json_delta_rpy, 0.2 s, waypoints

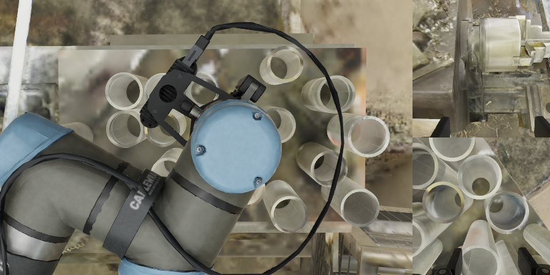R 665 -791 190, 4 6 -100, 81 -59 0, 62. L 375 343 441, 48 -1 -88, -1 -100 0, 88. Camera 699 -793 1008, -7 2 -100, -1 -100 -2

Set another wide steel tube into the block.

{"right": {"position": {"x": -23.3, "y": -12.6, "z": -3.8}, "rotation": {"roll": -3.7, "pitch": 2.6, "yaw": 5.4}, "grip": 0.70}}
